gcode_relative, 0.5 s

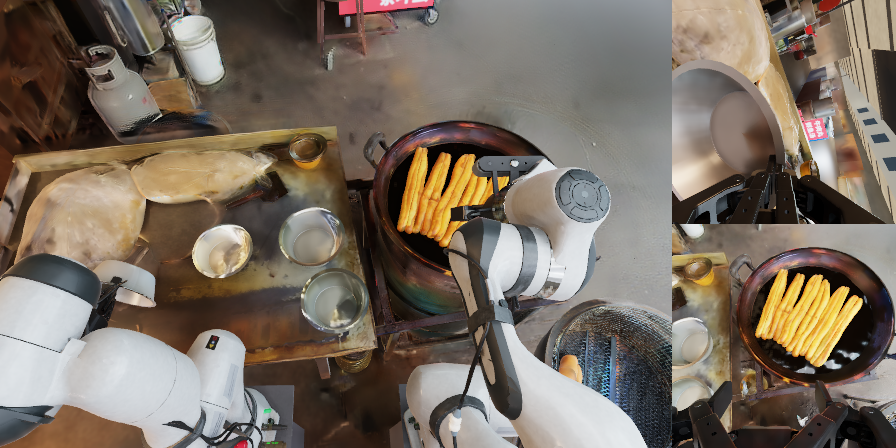R 348 -304 448, 48 1 -88, 0 -100 -2, 90. L 314 585 209, 95 -8 -30, 26 -32 91, 5. Camera -95 -13 1162, 52 2 -86, -1 -100 -2

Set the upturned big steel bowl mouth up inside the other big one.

T2 G91 G1 X59.8 Y-6.3 Z2.7 A3.9 B10.0 C-1.5 S0.4
